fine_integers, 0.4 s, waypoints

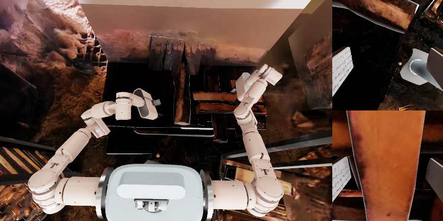R 569 -490 113, -6 11 -99, -100 0 6, 82. L 408 21 281, 16 -38 -91, -93 -37 0, 82. Camera 76 -30 1238, 32 0 -95, 2 -100 1
56921,-49040,11315,-21883,21990,1876,8200,40824,2058,28074,23682,-16024,5145,8151

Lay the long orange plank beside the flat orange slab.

57119,-49209,20275,-21905,21960,1742,8200,40825,2040,28082,23676,-16023,5150,8200
